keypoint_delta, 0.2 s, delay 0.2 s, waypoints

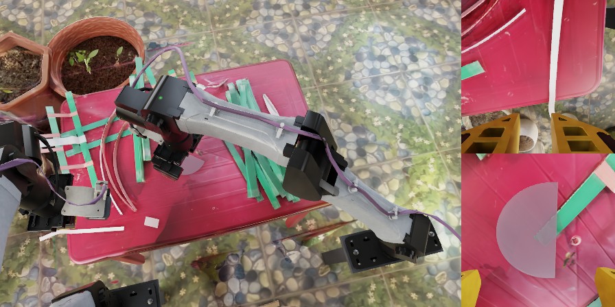R -107 694 270, -2 100 3, 45 -1 89, 81. L -317 650 128, 0 100 -3, 5 -3 -100, 18. Camera 743, 0 93 36, 100 0 0

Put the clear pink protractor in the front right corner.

R501508496510500498504502491 L495482506498499496496499505
